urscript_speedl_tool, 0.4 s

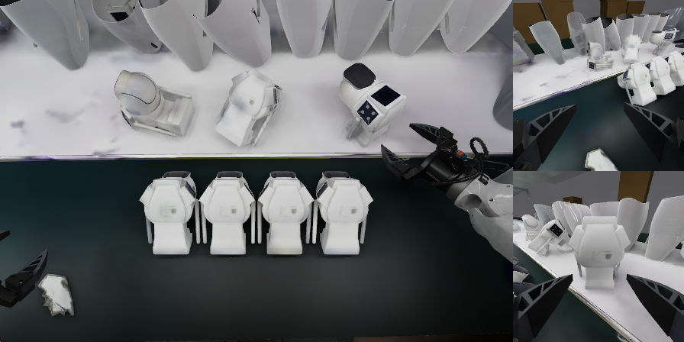R 329 766 349, -56 31 77, 81 0 59, 89. L -412 660 95, 31 61 73, 92 1 -40, 90. Camera 851, 0 94 34, 100 0 0

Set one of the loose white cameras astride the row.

speedl(in_tool([0.002, 0.001, 0.037, 0.01, 0.00, 0.00]), a=5) # right
rq_move(1) # right
speedl(in_tool([0.000, 0.000, 0.000, 0.00, 0.00, 0.00]), a=5) # left
rq_move(0) # left
